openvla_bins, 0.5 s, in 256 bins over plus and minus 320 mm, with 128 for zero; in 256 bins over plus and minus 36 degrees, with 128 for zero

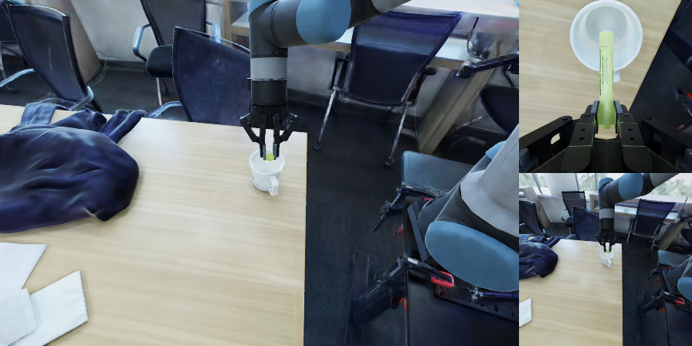R 23 -50 576, 2 93 38, 100 -4 4, 16. Camera 576, 1 -65 -76

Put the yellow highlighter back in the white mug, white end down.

128 130 139 101 129 127 1
